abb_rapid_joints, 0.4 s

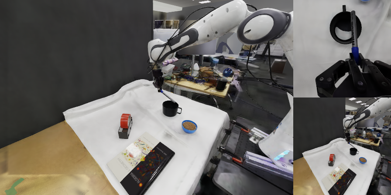R joints 5 41 0 -78 -1 109 -7, 682 50 204, -19 -4 -98, -18 98 0, 18. Camera 228 668 591, 60 -62 -51, -73 -69 -2
MoveAbsJ [5.0,40.7,-0.3,-78.0,-1.4,109.3,-6.6], vmax, fine, tool0;
g_MoveTo 17.5;

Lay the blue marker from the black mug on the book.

MoveAbsJ [6.5,40.5,-0.1,-78.5,-0.4,107.9,-2.3], vmax, fine, tool0;
g_MoveTo 0.0;
